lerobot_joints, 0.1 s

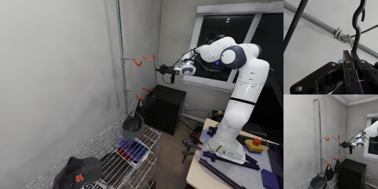R joints -11 5 -19 -122 113 117 -70, 674 -182 392, 91 41 -2, -19 46 87, 7. Camera 153 785 752, 50 -70 -51, -81 -58 0
{"j1.pos": -11.3, "j2.pos": 5.3, "j3.pos": -19.2, "j4.pos": -122.0, "j5.pos": 113.0, "j6.pos": 117.3, "j7.pos": -70.2, "grip.pos": 7}

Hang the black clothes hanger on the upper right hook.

{"j1.pos": -11.4, "j2.pos": 12.8, "j3.pos": -17.9, "j4.pos": -118.0, "j5.pos": 120.3, "j6.pos": 112.8, "j7.pos": -75.4, "grip.pos": 0}
